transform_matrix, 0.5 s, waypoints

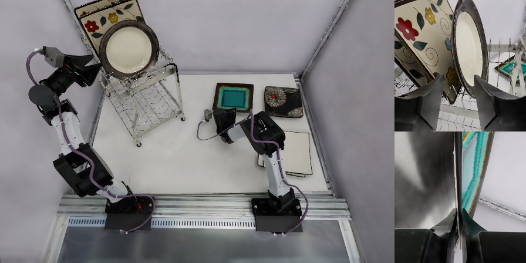R 482 -158 37, 90 -18 -39, 41 4 91, 6. L 383 376 456, 75 -62 21, -60 -78 -17, 44. Camera -171 15 969, 49 1 -87, 2 -100 -1
right matrix: 0.153 0.406 0.901 0.482 0.982 0.035 -0.183 -0.158 -0.106 0.913 -0.394 0.037; gripper: 0.006
left matrix: -0.267 -0.602 0.753 0.383 -0.002 -0.781 -0.625 0.376 0.964 -0.168 0.208 0.456; gripper: 0.044

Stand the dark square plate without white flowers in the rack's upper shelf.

right matrix: 0.127 0.266 0.955 0.472 0.991 -0.001 -0.132 -0.149 -0.034 0.964 -0.264 0.099; gripper: 0.000
left matrix: -0.247 -0.622 0.743 0.360 0.008 -0.768 -0.641 0.367 0.969 -0.153 0.194 0.460; gripper: 0.045
